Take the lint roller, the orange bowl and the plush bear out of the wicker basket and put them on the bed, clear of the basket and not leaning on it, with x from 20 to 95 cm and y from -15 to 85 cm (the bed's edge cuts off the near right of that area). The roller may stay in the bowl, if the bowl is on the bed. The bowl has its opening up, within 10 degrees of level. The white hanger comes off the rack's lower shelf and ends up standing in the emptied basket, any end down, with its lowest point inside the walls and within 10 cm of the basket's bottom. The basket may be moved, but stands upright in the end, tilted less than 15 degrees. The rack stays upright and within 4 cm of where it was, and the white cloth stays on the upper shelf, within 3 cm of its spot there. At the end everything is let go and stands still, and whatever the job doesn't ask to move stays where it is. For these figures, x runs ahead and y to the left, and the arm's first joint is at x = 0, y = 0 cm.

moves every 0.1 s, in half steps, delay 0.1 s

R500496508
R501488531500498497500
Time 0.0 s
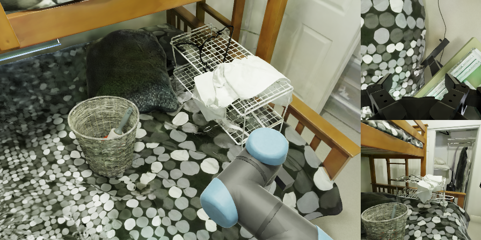C548 R540683334500600502548502412085

R500476569502494496500
R494464619503492492500
R479456672506488489500
R454452727509486486500
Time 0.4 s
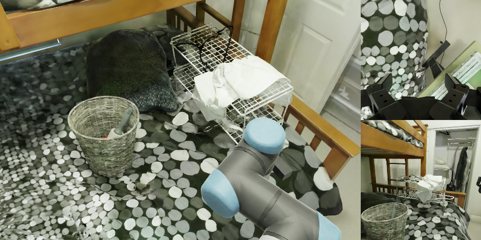C548 R540680341502600503549502413085

R415458777511482485500
R421470727511486488500
R378484754512484489500
R401494686509488492500
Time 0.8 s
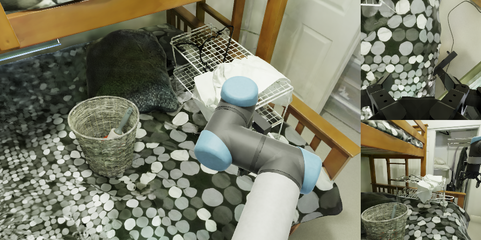C548 R533674369508599507555502416085

R349506721512486492500
R376510667510490493500
R313524705513488494500
R347522656512490495500
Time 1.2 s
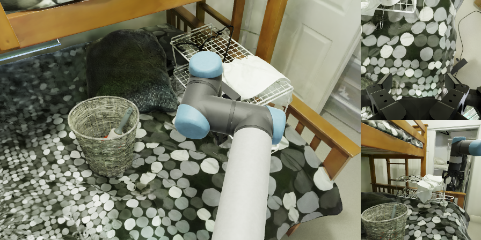C548 R519674394510599513559504420085

R279540685516488497500
R321534639511490498500
R252552658516488499500
R302544615511490498500
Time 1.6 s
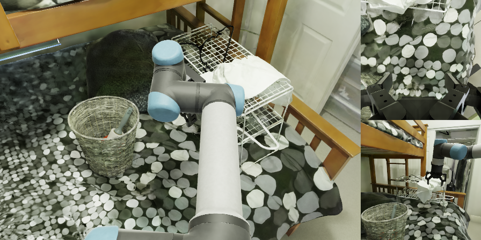C548 R497677415511598519563507423085

R240564623514488501500
R297552588511490501500
R244570589513490502500
R303556561510492502500
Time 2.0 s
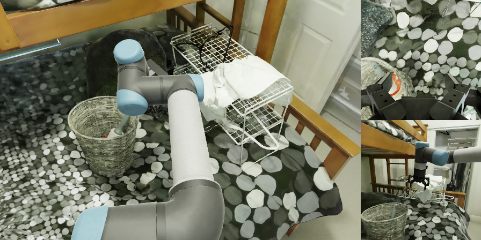C548 R470683429511596525567512426085

R262568558511490503500
R247576544512490505500
R296562530510492502500
R306562521508492503500
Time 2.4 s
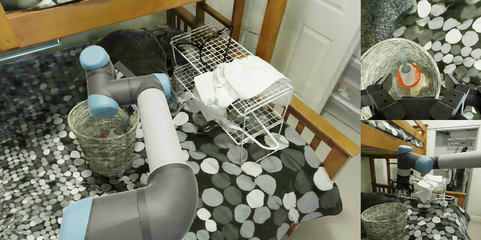C548 R442690437508595530569516430085

R351550510507494502500
R396536504
R435524502
R465516499
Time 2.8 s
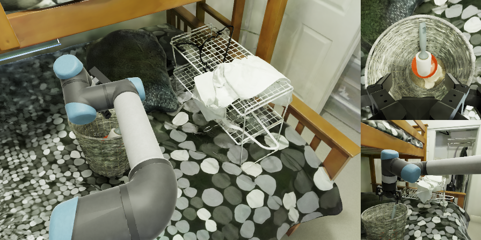C548 R423696439506594533571519432085

R482510500
R492508500
R494508500
R497506500
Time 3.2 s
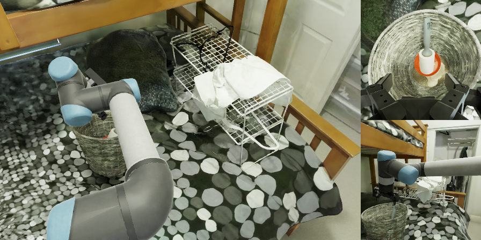C548 R420697439506594534571520433085

R499504499
hold
hold
hold
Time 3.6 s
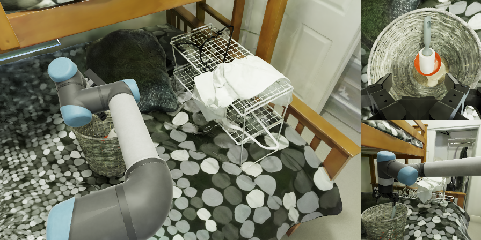C548 R420698439506594534571520433085

R516536524495506494500
R550618568488520478500
R585700607482532465500
R581682596483528467500
R582678588485526468500
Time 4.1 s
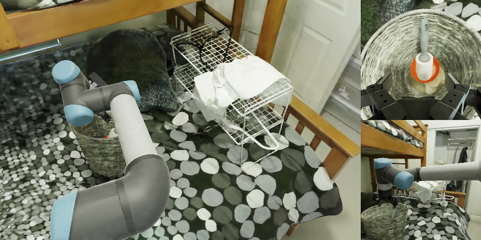C548 R424709445515594530568512428085

R558622556488518478500
R539578535492512485500
R524544518496506493500
R514522509
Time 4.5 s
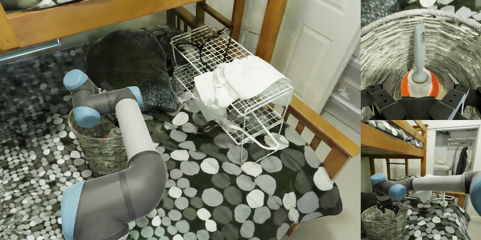C548 R431726453527594523562501422085

R510510505
R507504505
R505502503
R504500502
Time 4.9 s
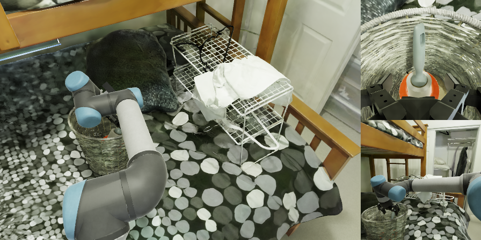C548 R432728454528593522562500421085

hold
hold
hold
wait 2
R503508503500500500465
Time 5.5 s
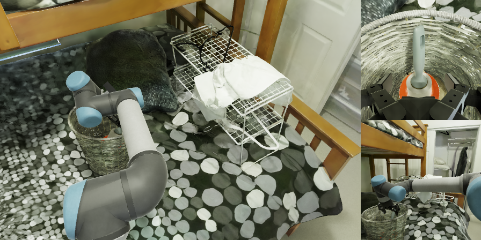C548 R433728454528593522561500421085

R508518506500500500465
R512526511500500500465
R516536512
R515532511499500499480
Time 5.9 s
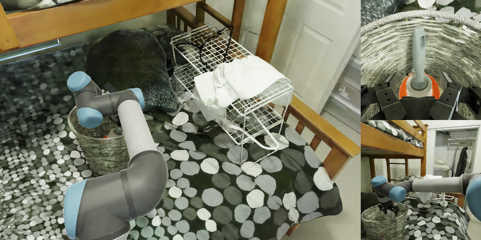C548 R433729455528593522562500421062

R515534511499500499495
R515534511
R514532509
R511530509
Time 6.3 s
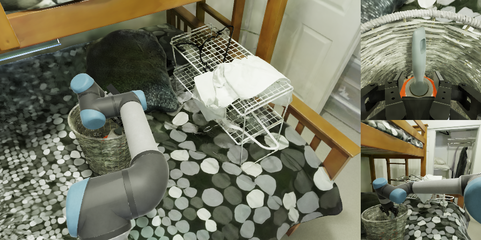C548 R435733456528593522562500421050

R508524506
R505518503
R504514502500500500460
R503512500500500500460
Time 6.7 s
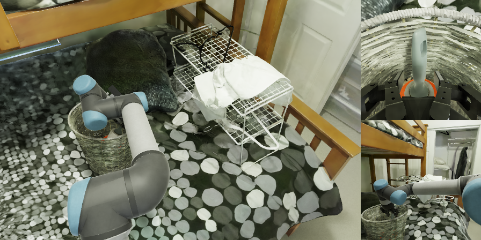C548 R436735457528593522562500421050

R503510500500500500460
R501508499
R500506500500500500465
R500504500500500500480
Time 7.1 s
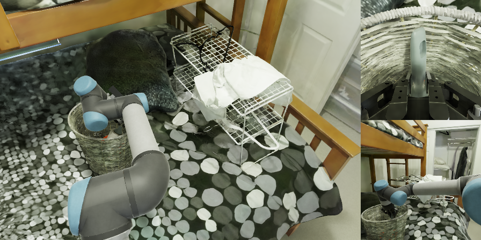C548 R436736457528593523562500421020

R500502500499500499480
R500502500499500499480
R501482499501500499490
R503460500504500499490
R506428497507502502490
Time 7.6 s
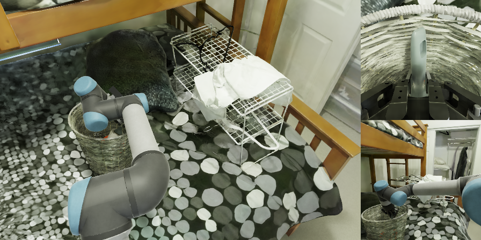C548 R437736457529593522562500421020

R509400495510502505490
R521366484508508512490
R530344473506512522490
R546330459500518530490
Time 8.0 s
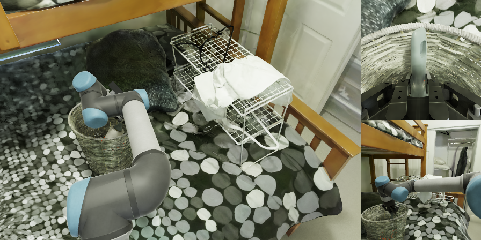C548 R438727456527593524561503421020

R540362464500514527490
R551360455495518531490
R564362443492520536490
R577356431489522542490
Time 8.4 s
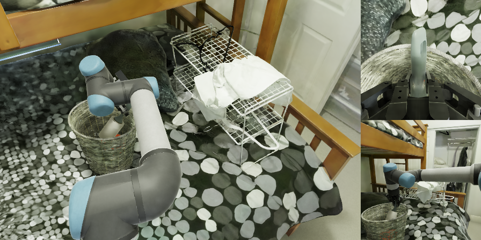C548 R443711452518596522555508417020

R564382443491518535490
R573382435492520536490
R580380428491522538490
R594374419491524541490
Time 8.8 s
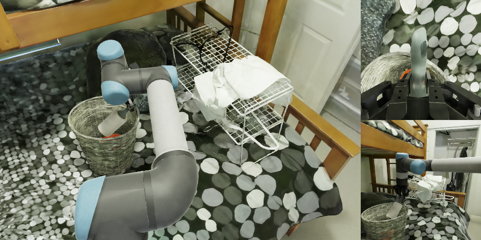C548 R452697445505599516546512412020

R574396433491518532490
R580394428491520535490
R580398428491518532490
R586396425491520532490
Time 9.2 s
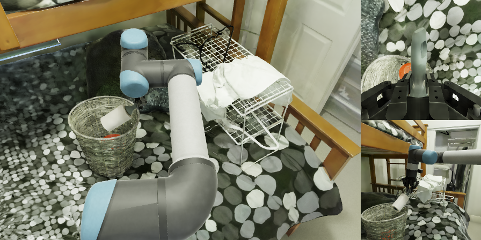C548 R462686437491599512536514408020

R577406433493518528490
R567418443494514524490
R546440459496510517490
R528458472499506511490
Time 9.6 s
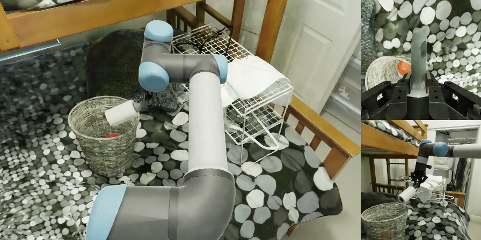C548 R472676429480598509527514405020

R514470482501504507490
R506478489
R502482493
R500486494
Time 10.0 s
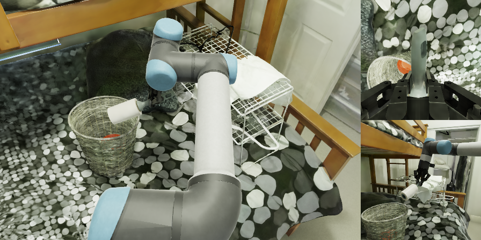C548 R474673427477597509525514404020

R499488496
R499492499
R499494499
hold
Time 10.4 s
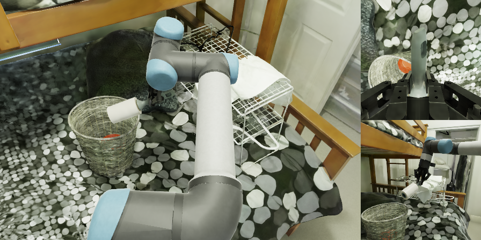C548 R474671426476597509525515404020

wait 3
R511516503
R541552509497504500490
R584606513494510503490
R634670509488516505490
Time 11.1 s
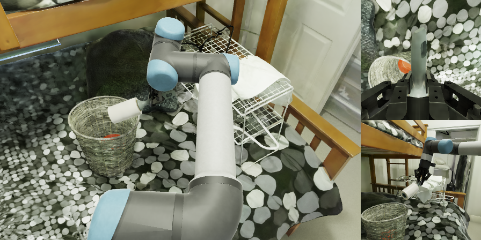C548 R476673426476597509524515404020

R682732496485522508490
R653698491488520508490
R675732467485524511490
R628674469490518509490
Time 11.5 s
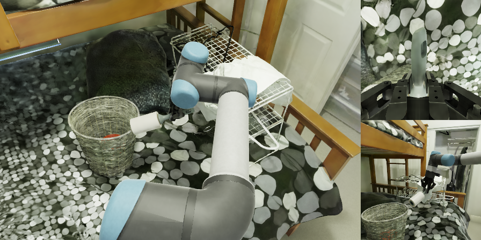C548 R493694427475596507516511402020

R649710439488522511490
R612662448491516508490
R632698417488520511490
R638718387488524514490
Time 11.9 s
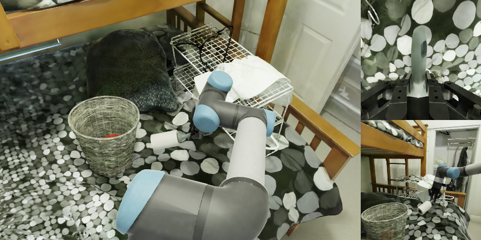C548 R510716422472596505507508401020

R610680401489520512490
R607688380491522514490
R591676370491522514490
R578660371492522512490
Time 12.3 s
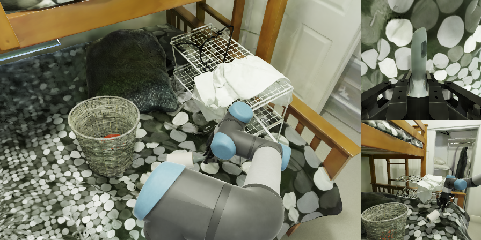C548 R525739409467594504498504400020

R557630390494518511490
R537588421495512507490
R520556450497508505490
R509532474
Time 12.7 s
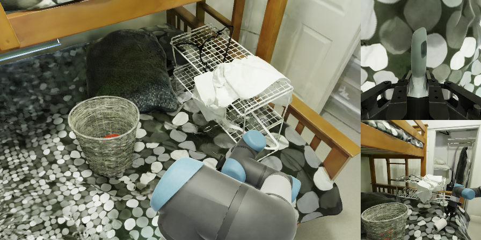C548 R533754396464593504490501401020

R504520486
R500512492
R500510494
R500508497
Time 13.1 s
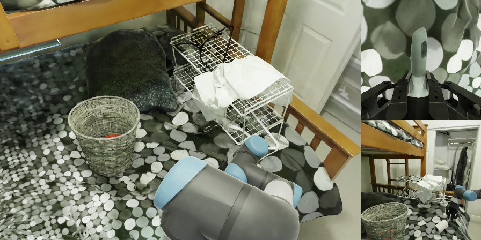C548 R534757394463593504489500401020

R499506499
hold
hold
hold
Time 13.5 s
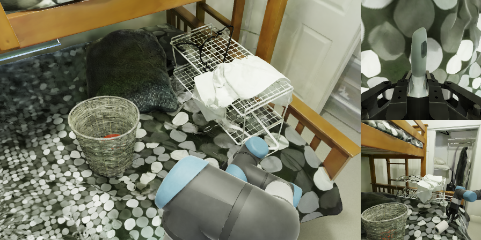C548 R534758394462593504488500401020

hold
R501502501
R500506503500498497490
R500510503
R499512501
R500510500500498500525
R500508500500498500525
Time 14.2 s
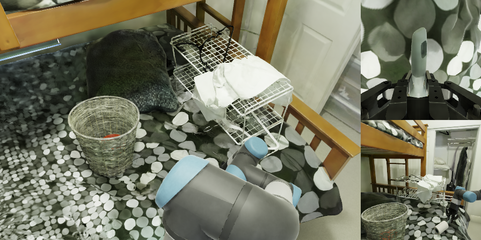C548 R534759394463593504489500401020

R500506500500498500525
R500504500500500500525
R498482504500502500518
R497460505
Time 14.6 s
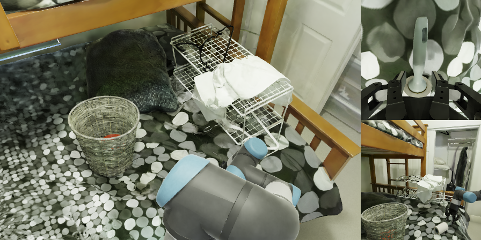C548 R534760394463593504490500401043

R484434512499508499500
R472410520499512496500
R446388532497518494500
R424372541497524494500
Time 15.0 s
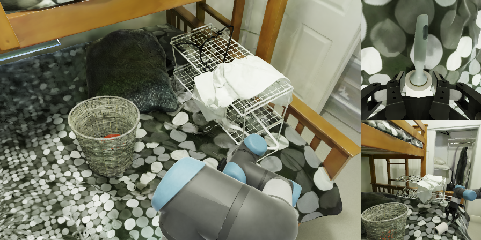C548 R532754395463593504487499401045

R402362550498530491488
R418390541499524493488
R410390543499526493488
R400390547499528493490
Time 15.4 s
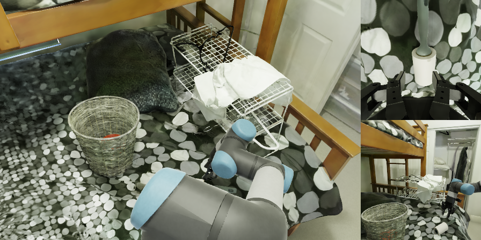C548 R522740400466594506477498403039

R385382552499532493500
R407404543499526496500
R398402545500528494500
R390398548500530494500
